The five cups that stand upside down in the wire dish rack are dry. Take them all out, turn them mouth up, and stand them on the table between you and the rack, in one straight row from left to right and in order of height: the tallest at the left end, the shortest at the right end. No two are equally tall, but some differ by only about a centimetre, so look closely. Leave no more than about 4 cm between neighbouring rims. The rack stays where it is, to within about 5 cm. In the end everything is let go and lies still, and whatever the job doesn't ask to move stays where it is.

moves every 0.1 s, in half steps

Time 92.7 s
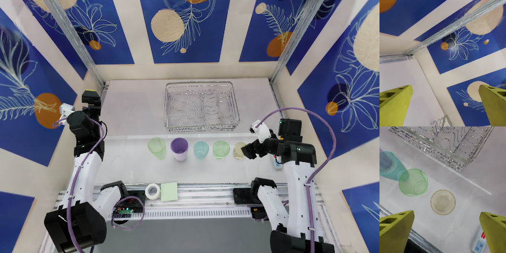C559 R566671330470579553584495555086 L394641366466505594542411519093

R487486490499494504500
R489490491499494504500
R491494493499496504500
R495498496
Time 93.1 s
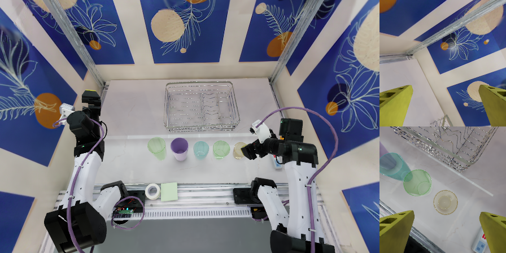C559 R564670328468579552583496556086 L394641366466505594542411519093

hold
hold
hold
hold
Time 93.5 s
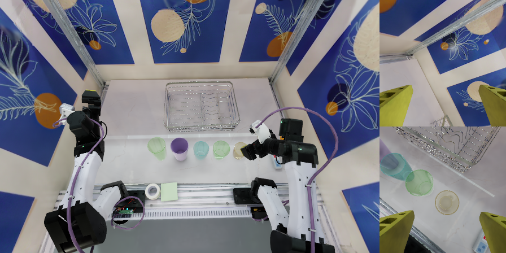C559 R564670328467579552582497557086 L394641366466505594542411519093

hold
hold
hold
hold
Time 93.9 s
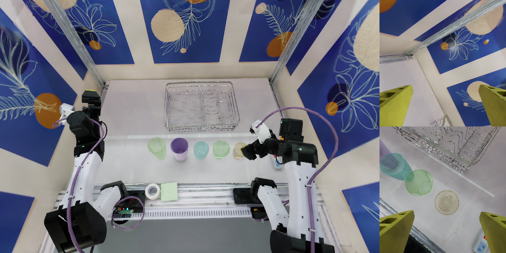C559 R564670328467579552582497557086 L394641366466505594542411519093

hold
hold
hold
hold
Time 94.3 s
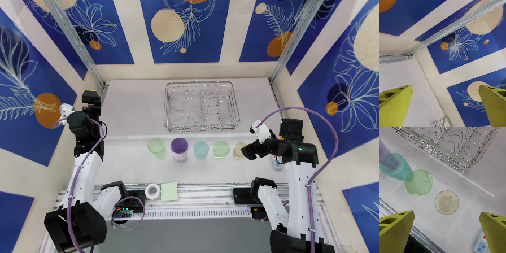C559 R564670328467579552582497557086 L394641366466505594542411519093

hold
hold
hold
